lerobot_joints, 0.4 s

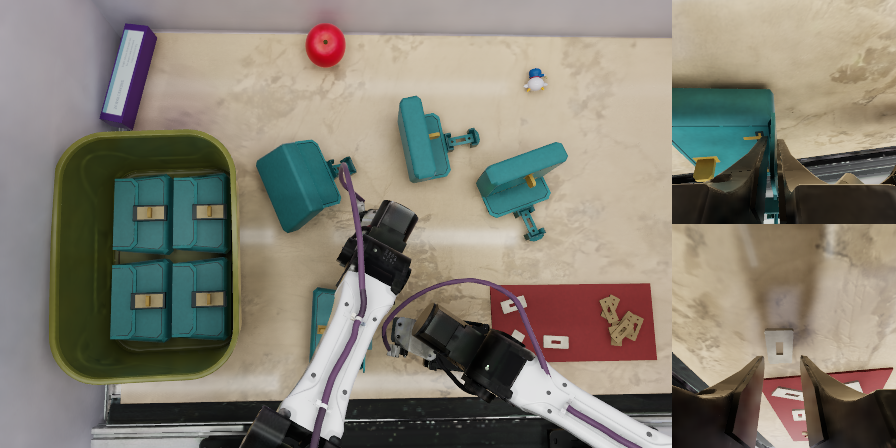R joints 55 110 70 -50 1 -25, 187 -64 26, 0 -1 -100, 99 -16 0, 32. L joints -29 113 83 -61 7 -25, 268 116 63, -9 -9 -99, -6 -99 9, 3. Camera 307 199 870, 12 -4 -99, -1 -100 4
{"right_j1.pos": 55.1, "right_j2.pos": 110.1, "right_j3.pos": 70.1, "right_j4.pos": -49.8, "right_j5.pos": 0.7, "right_j6.pos": -25.4, "right_grip.pos": 38, "left_j1.pos": -29.1, "left_j2.pos": 113.1, "left_j3.pos": 82.7, "left_j4.pos": -61.1, "left_j5.pos": 6.8, "left_j6.pos": -25.2, "left_grip.pos": 3}

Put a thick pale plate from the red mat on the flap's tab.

{"right_j1.pos": 55.3, "right_j2.pos": 111.9, "right_j3.pos": 68.8, "right_j4.pos": -47.7, "right_j5.pos": 1.1, "right_j6.pos": -25.2, "right_grip.pos": 37, "left_j1.pos": -29.1, "left_j2.pos": 113.1, "left_j3.pos": 82.7, "left_j4.pos": -61.1, "left_j5.pos": 6.8, "left_j6.pos": -25.2, "left_grip.pos": 0}
